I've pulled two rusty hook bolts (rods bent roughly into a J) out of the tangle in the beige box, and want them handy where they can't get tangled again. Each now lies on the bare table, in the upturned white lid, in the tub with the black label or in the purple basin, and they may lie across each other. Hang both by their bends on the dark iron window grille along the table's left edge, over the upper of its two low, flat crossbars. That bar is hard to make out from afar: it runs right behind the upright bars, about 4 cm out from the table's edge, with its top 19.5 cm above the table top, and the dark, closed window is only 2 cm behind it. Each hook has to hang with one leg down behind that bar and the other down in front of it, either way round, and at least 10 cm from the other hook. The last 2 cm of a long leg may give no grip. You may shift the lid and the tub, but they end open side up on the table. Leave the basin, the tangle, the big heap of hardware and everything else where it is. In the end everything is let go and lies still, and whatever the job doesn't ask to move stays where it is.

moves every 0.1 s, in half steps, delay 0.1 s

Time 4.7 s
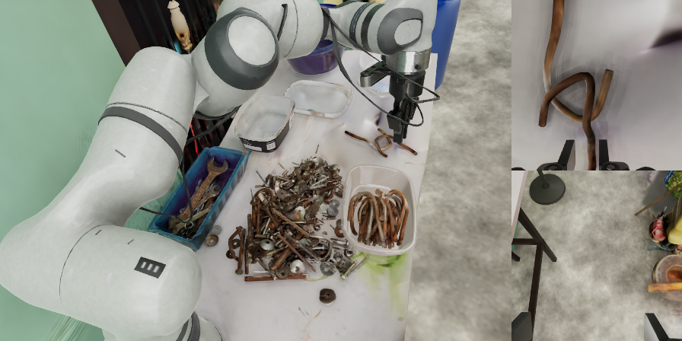C546 R624578328518588545595497468088e560534192 L565669422495597475562522575022e475572371

L499512502
L500518500
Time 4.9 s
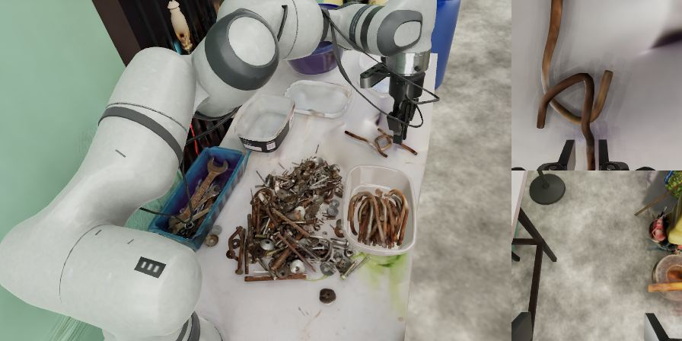C546 R624578328518588545595497468088e560534192 L565670422495597475562523575022e475572371

L501520498
L500516500
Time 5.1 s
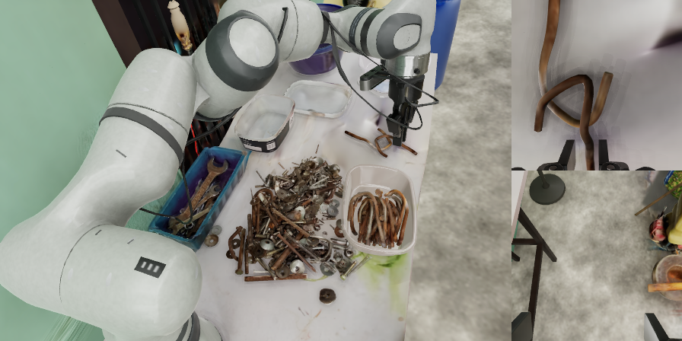C546 R624578328518588545595497468088e560534192 L565672422495597475562523575022e475573371

L500512500
L502506501
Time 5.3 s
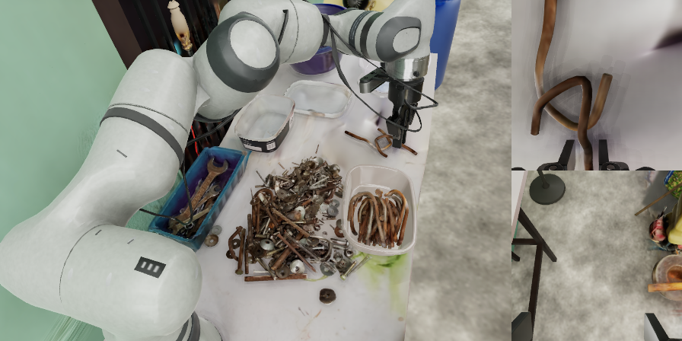C546 R624578328518588545595497468088e560534192 L565673422495597475562523575022e475574371

L502504501
hold
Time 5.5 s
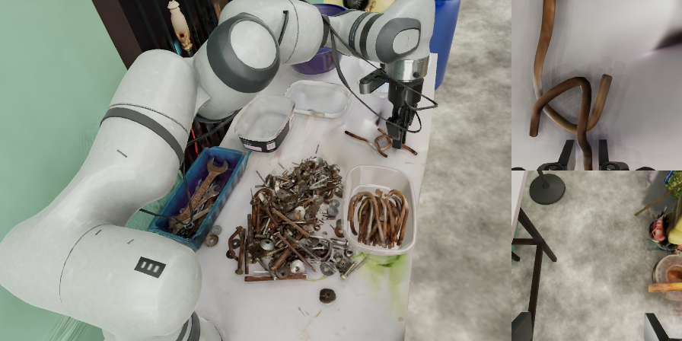C546 R624578328518588545595497468088e560534192 L565673422495597475562522575022e475574372

hold
L502502501500500500478
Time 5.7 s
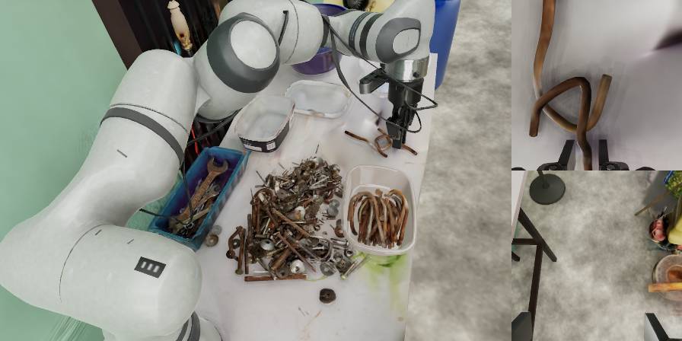C546 R624578328518588545595497468088e560534192 L565673422495597475562522575022e475574371

L502502501500500500478
L500500500500500500481
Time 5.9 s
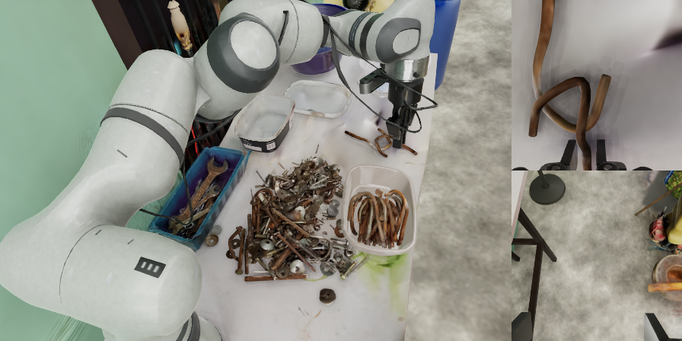C546 R624578328518588545595497468088e560534192 L565673422495597475562522575009e475574371

L500500500500500500491
L499474502500500500492
